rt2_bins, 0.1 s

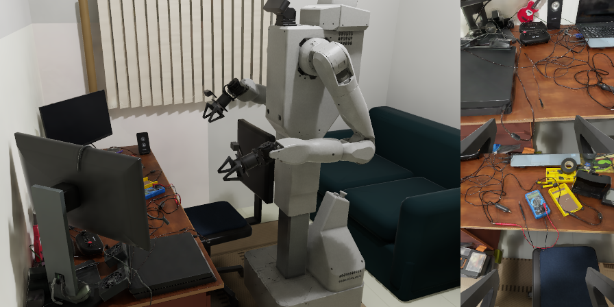R 380 -233 349, 73 6 -68, 5 -100 -3, 77. L 459 214 238, 93 -6 -37, -6 -100 1, 70. Base. Camera 958 1634 876, -33 -88 -34, -94 35 0

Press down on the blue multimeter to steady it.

0 131 128 127 126 130 129 54 130 125 126 129 128 126 79 128 128 128
